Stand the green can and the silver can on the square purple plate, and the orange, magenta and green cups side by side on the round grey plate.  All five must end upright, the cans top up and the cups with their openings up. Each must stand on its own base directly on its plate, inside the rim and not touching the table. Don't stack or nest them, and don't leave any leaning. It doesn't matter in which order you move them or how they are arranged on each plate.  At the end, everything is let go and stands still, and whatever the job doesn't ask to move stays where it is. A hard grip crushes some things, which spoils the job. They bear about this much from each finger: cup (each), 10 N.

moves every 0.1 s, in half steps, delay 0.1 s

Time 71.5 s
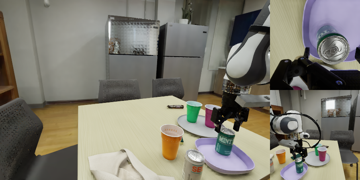C515 R596577369501600500401501485082e608421301

R413412427500514503500
R406438419500514503500
R413458422500514503500
R418470426498514503500
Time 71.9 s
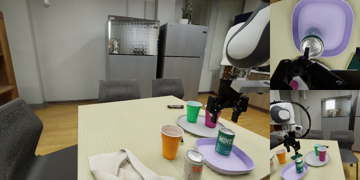C515 R585565362502600501401502490082e608416285

R420476430498516503500
R421478433498514503500
R419480434498514503500
R418482433499514502500
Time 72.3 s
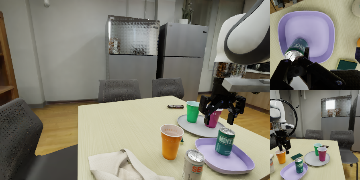C515 R574563353501600500400501496082e607415278

R419484434499514502500
R418486433499514502500
R421488435498514503500
R429490441498514503500
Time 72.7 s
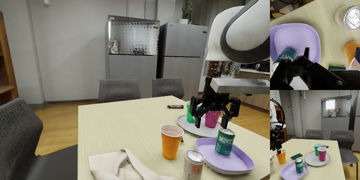C515 R562562344501600501400501502082e606415274

R443492452498512503500
R456502459499510502500
R465508466499508502500
R470514473498506503500
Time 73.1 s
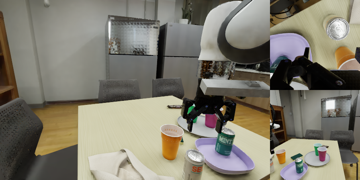C515 R554562338501600501400501507082e604415272

R472518477498506503500
R472518481498504503500
R472520484498504503500
R471520486
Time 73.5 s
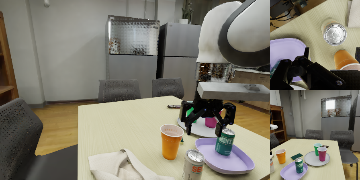C515 R552564335502600500400502508082e603415273

R470520487
R471518488499504504500
R476514492
R479510494
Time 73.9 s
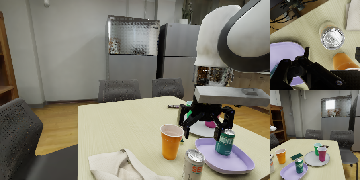C515 R551565334501600500400501510082e602415274

R482506497
R482504497
R482504497
R482504497
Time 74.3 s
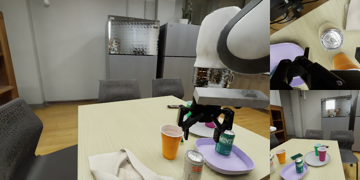C515 R550566334501600500401501510082e602416275

R484504498
R488502499
R492500501
R494500501
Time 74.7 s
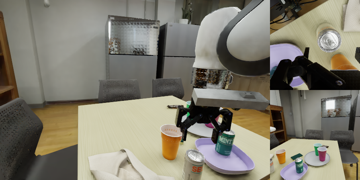C515 R549567333500600500400500510082e601416276

hold
hold
hold
hold
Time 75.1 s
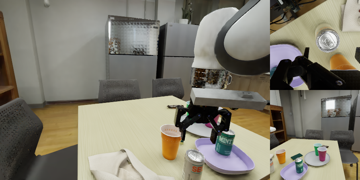C515 R548567333500600500401500511082e601416277

hold
R502514501
R502530501
R502554501
R504570501
R507570500
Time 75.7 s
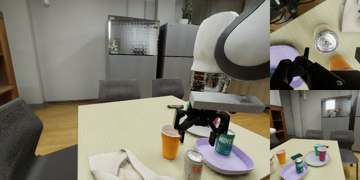C515 R547570333499600500401499510082e599416280

R507566500
R506556505
R506546509
R504538511
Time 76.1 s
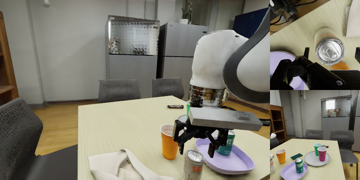C515 R548579332500600500401500510082e596419291

R504532508
R502528507
R502524504
R502524504
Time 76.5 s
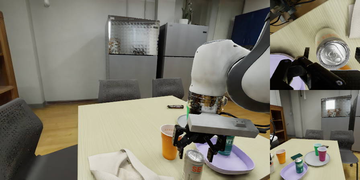C515 R548583333499600499401500511082e594422298

R502522504
R502516504
R502510504
R502506504
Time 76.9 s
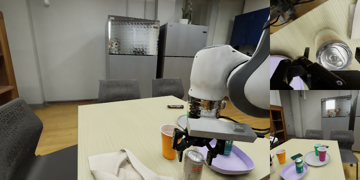C515 R548586333499600499401500511082e592423301

R504502505
R505500504
hold
hold
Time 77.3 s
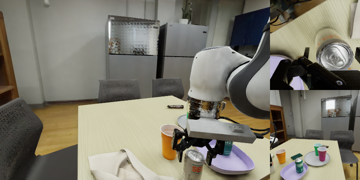C515 R548586333500600500401500511082e592423301

hold
hold
hold
R500500500500500500460
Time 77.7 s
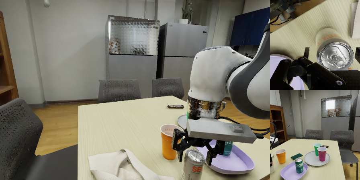C515 R548586333500600500401500510082e592423301

R500498500500500500460
R500498500500500500460
R501498498500500500461
R501498498500500500470
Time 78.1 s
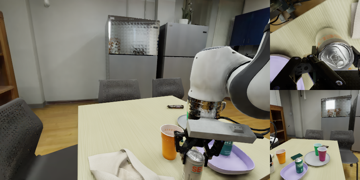C515 R548586333500600500401500510060e592423301

R501498498500500500472
R501486498500500500472
R501472498500500500472
R521454488500502500490
R544436481501504498490
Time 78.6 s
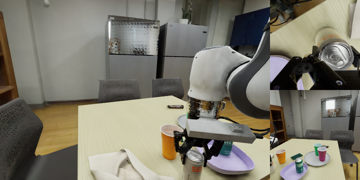C515 R547586333499600499401499511059e593423300

R579430475502506497490
R602428471504506495490
R613432470504508495490
R616434479504508495490
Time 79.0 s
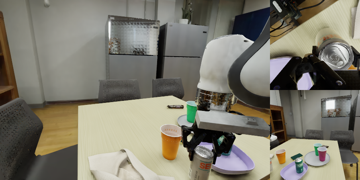C515 R554579330498600498401499516059e597419289

R613434490505508496490
R588438499502506497490
R579448502
R576454522506504499490e436524336
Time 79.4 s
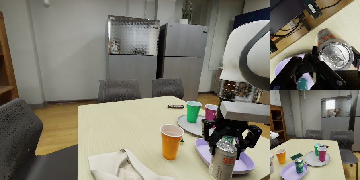C515 R567572328500600498402500521059e602416272

R583458540506506499490e431524373
R591460559504506498490
R577472578502508497490
R551484586501508498490
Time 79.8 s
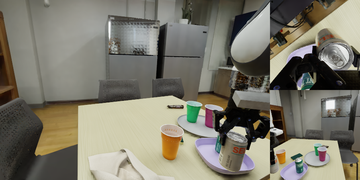C515 R577567334500600500403500525059e596417259

R526496592497508500490
R506522592496508502490
R491544591495510504490
R479560584495510506490
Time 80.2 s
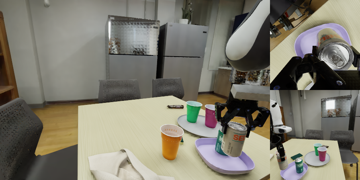C515 R585566346504600502404503529059e594417267

R470552563494510511490
R465554544496510515490
R466550532496508515490
R472548521499506512490e606532615
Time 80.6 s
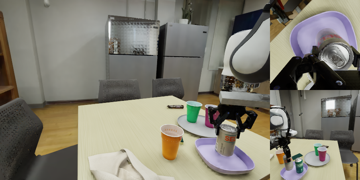C515 R585574354505600501405504532059e604417288

R477546518497506510490
R479540514498506509490
R481530516498506506490
R484524515
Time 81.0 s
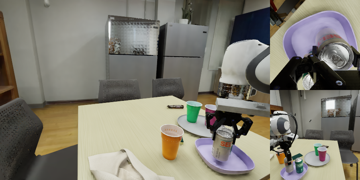C515 R583580355501600499406501534059e616421301

R488514516
R491512516
R494514515
R495514514
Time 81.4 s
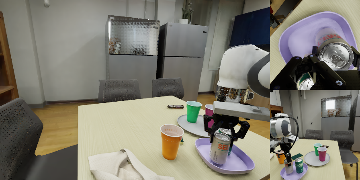C515 R582583355501600499407501536059e618423306

R493510512
R493506512
R493502512
R495498514
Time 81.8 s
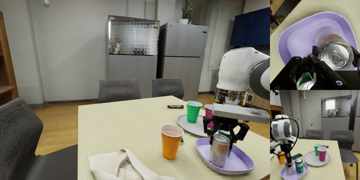C515 R582585355501600498407501536059e619425308

R496498512
R496498512
R496498509
R498500506
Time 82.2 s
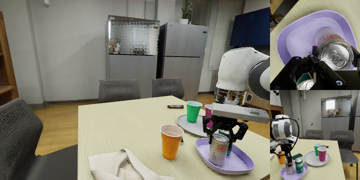C515 R582585356500600499407501536059e619425309

hold
hold
hold
hold
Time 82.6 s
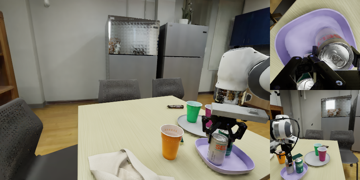C515 R581585357500600499407500536059e619425309

R500500500500500500524
R500500500500500500524
R500500500500500500524
R501500498500500500515
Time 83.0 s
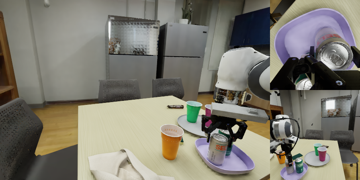C515 R581585357500600500407500536071e619425309

R501502496500500500507
hold
R501502496
hold
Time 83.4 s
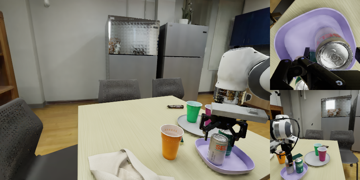C515 R581585357500600500407500536082e619425309

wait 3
R500478497
R501456498
R498418499500498497500
R508388499500494493500
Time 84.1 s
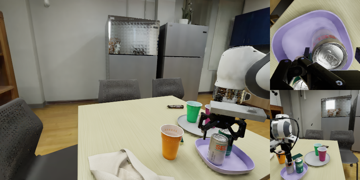C515 R579583357497600499407497537082e617424307

R488384499500488483500e326448306
R461386496499482474500e324462318
R434402495499480472462e353478356
R414418501499478472462
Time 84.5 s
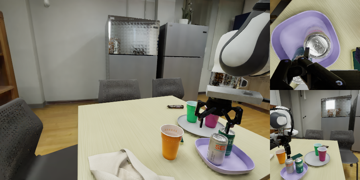C515 R573570359498600498406499535081e607418292

R416442505498482476465
R421462505494488481475
R422474511494490485484
R414478515490492490493
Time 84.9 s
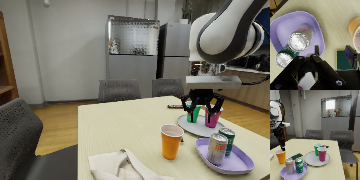C515 R561562359513599502404512525048e598418285

R398480516487494498500
R390482513483494500500
R393486509484494495500
R394488508486492492500
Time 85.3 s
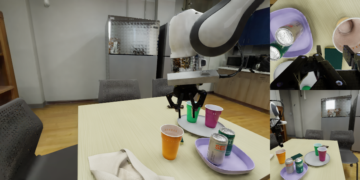C515 R548559362517599502403516520044e607421300

R403490509488492489500
R414490511490492490500
R429492511490494490500
R454494511490496493500
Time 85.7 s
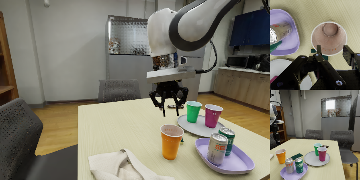C515 R534558362521598500403521515044e606427312

R466504512492498494500
R474510511495498494500
R478512509495498494500
R479512504495498494500
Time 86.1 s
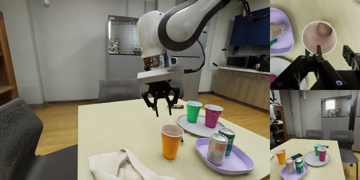C515 R528559363523597499403523513044e604431318

R479508504495498494500
R481506506495498494500
R482504507495498494500
R484504505495498494500
